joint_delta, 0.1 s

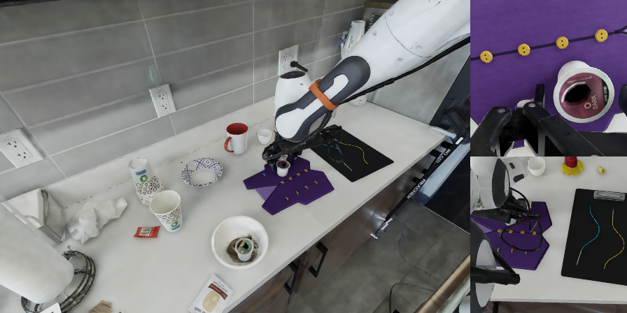R joints 1 32 4 -111 -4 145 20, 618 62 42, 0 0 -100, 21 98 0, 70. Camera 159 500 631, 67 -35 -65, -51 -86 -6

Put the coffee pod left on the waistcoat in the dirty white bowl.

R503497498495497502506501
